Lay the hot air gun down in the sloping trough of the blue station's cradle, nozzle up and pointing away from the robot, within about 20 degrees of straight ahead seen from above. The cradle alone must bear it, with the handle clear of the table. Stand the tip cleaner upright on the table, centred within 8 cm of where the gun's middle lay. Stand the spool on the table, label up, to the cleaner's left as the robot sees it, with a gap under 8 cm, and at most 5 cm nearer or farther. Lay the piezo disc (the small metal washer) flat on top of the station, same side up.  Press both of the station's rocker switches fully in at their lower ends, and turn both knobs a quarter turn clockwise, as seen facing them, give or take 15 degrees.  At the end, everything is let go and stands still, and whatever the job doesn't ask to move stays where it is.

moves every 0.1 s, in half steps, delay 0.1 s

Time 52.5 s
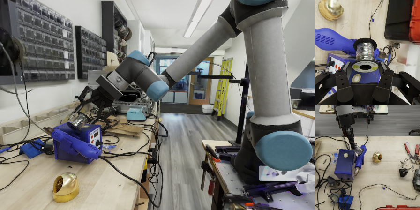C511 R431546387434575488427433486052

R492510344575436506490
R491516348574436502490
R491520352572436500490
R494530360570438498490
R497538368568440498490
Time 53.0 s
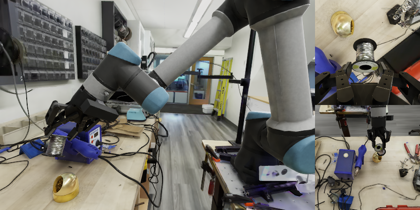C511 R430550352436577500452461421052

R503552393556452499490
R505556413544462498490
R511572443528474500490
R514580457520480498490
R514584477512488499490
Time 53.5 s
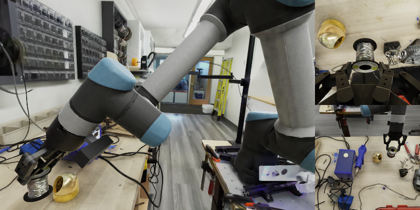C511 R431564331437577508482495402052

R511580485508494499490
R505564494
R502552498
R500530500
R500518500
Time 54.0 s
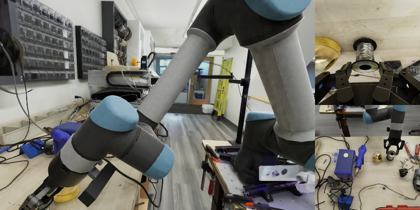C511 R433579328436577509486500401052

R500506500
hold
hold
hold
R502502502500500500522
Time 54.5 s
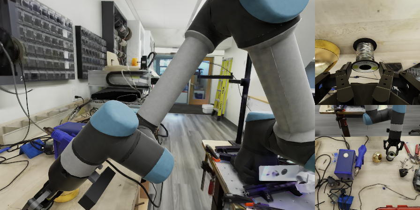C511 R433580328436577509486500401053

R502500502500500500522
R514486499500500498522
R526470496500500498515
R542446494
R548432494
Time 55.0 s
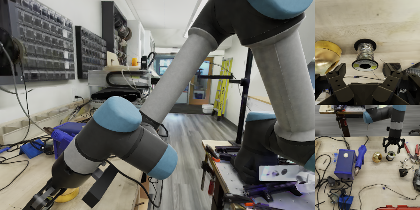C511 R436578328437577509486500401074

R552414495
R552406495
R540420497
R528440498
R512468499
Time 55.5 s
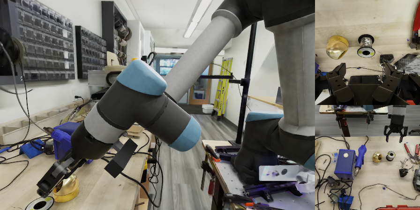C511 R446561327437577509486500401074

R506482499
R500494500
R500494500
R500496500
hold
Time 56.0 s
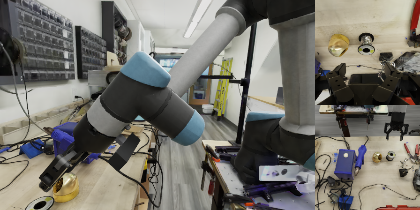C511 R447559327437577509486500401074

hold
hold
hold
hold
hold
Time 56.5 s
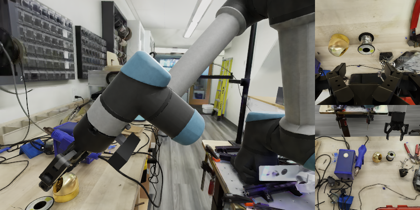C511 R447559327437577509486500401074

hold
hold
hold
hold
hold
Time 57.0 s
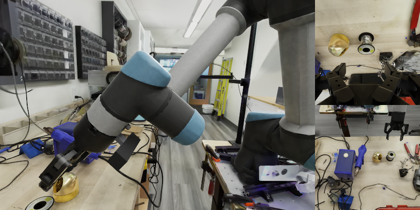C511 R447559327437577509486500401074

hold
hold
hold
hold
hold
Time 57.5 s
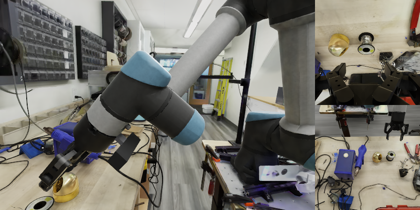C511 R447558327437577509486500401074

done
